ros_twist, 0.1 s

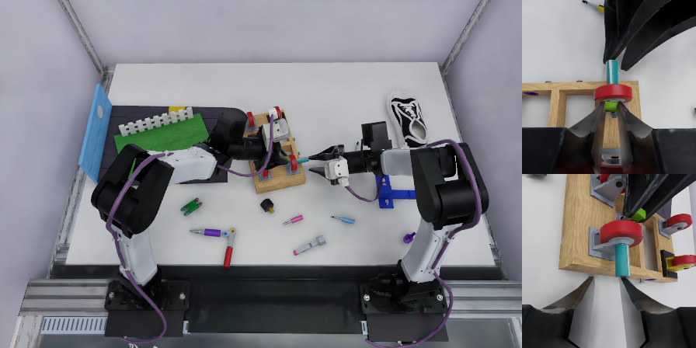R 342 -106 62, 6 95 -31, 73 17 66, 28. L 340 -28 99, 20 -91 -36, -98 -22 0, 13. Camera -181 12 955, 48 2 -88, 1 -100 -2

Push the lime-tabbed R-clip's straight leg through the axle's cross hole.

right_twist: {linear: {x: 0.007, y: 0.022, z: -0.004}, angular: {x: 0.01, y: 0.01, z: -0.02}}
right_gripper: {position: 0.028}
left_twist: {linear: {x: 0.000, y: 0.000, z: 0.000}, angular: {x: 0.00, y: 0.00, z: 0.00}}
left_gripper: {position: 0.000}
